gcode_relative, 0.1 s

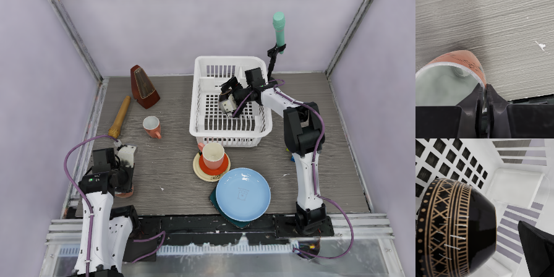R 544 -57 88, 33 73 -60, 48 41 77, 89. L 140 313 97, 47 -7 -88, -19 -98 -2, 6. Camera -176 16 958, 50 1 -87, -1 -100 -2

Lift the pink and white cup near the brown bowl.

T1 G91 G1 X-0.3 Y-0.2 Z-0.1 A0.0 B0.0 C0.0 S89.0
T2 G91 G1 X0.0 Y-0.3 Z0.0 A0.0 B0.0 C0.0 S0.0
